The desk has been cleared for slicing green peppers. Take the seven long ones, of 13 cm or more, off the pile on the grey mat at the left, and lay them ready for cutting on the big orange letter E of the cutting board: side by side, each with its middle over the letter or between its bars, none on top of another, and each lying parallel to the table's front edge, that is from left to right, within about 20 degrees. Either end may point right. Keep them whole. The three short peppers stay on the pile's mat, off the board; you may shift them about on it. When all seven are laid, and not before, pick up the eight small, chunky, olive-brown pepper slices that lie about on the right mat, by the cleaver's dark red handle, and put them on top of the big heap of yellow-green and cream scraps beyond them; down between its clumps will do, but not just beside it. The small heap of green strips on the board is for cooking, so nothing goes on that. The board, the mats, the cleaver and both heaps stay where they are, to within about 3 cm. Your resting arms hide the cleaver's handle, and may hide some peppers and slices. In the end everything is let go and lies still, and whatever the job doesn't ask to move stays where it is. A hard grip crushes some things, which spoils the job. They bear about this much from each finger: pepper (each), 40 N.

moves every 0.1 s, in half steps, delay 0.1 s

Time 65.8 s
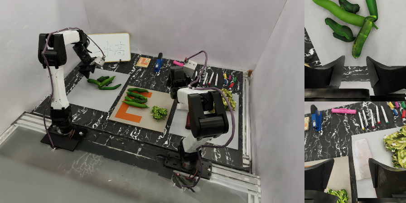C546 R537673447532536588592513462088 L404693489531594490470500405052

L499500492
L500502493
L499500494
hold
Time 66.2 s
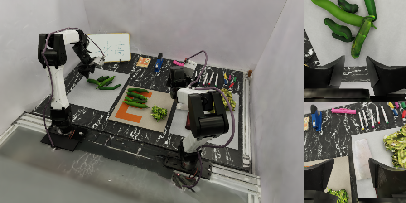C546 R537673447532536588592513462088 L404693489532594489470499405052

hold
hold
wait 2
L500516507504500501500
L501532513506502502500
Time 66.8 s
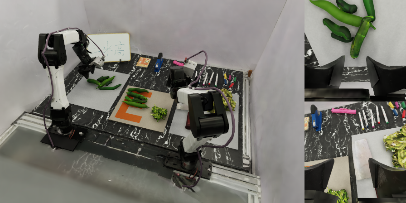C546 R537673447532536588592513462088 L404693488532594488470498405052

L501550513506502502500
L501558516507502500500
L501550516507502500500
L501538516507502500500
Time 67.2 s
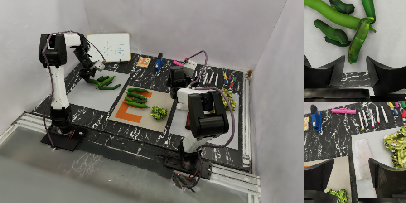C546 R537673447532536588592513462088 L404700487531594486470496405052

L502522518509502501500
L501516516507500500500
L501510513506500502500
L502508511
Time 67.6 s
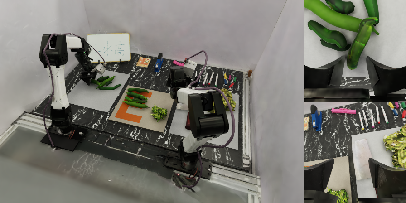C546 R537673447532536588592513462088 L404704487531594487470496405052

L502504511
L500502510
L501502508
L501502508
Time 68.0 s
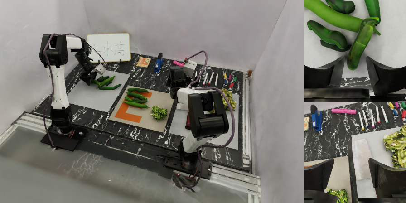C546 R537673447532536588592513462088 L404705487531594487470497405052

L501502508
L500500507
hold
hold
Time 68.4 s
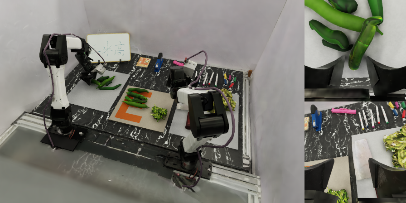C546 R537673447532536588592513462088 L404705488532594489470499405052

hold
hold
L498500499499500502460
L498498499500500500460
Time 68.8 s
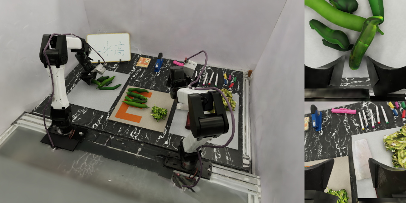C546 R537673447532536588592513462088 L404705488531594489470499405047

L498498499500500500460
L498500499500500500478
L501500498500500500479
L501498498500500500479
